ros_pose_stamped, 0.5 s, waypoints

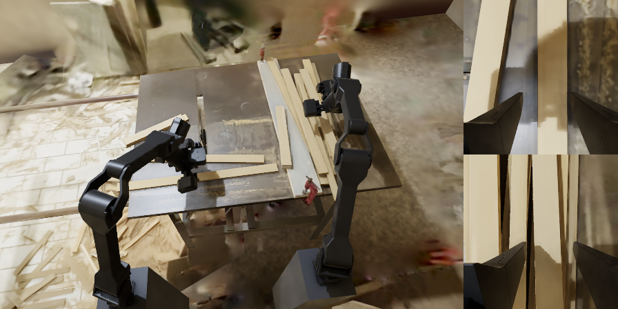R 553 -431 69, 42 -5 -90, 0 -100 6, 48. L 361 72 30, 6 -35 -94, -100 -3 -5, 48. Camera -139 -27 900, 54 -3 -84, -10 -99 -2
right_pose: {position: {x: 0.5533, y: -0.4312, z: 0.0693}, orientation: {x: 0.976, y: 0.008, z: 0.217, w: 0.029}}
right_gripper: {position: 0.0484}
left_pose: {position: {x: 0.3609, y: 0.0722, z: 0.0297}, orientation: {x: 0.704, y: -0.687, z: 0.145, w: 0.107}}
left_gripper: {position: 0.0476}

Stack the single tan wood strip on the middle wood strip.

right_pose: {position: {x: 0.5537, y: -0.4321, z: 0.0882}, orientation: {x: 0.974, y: -0.001, z: 0.218, w: 0.054}}
right_gripper: {position: 0.0860}
left_pose: {position: {x: 0.3894, y: 0.0789, z: 0.0375}, orientation: {x: 0.690, y: -0.702, z: 0.128, w: 0.123}}
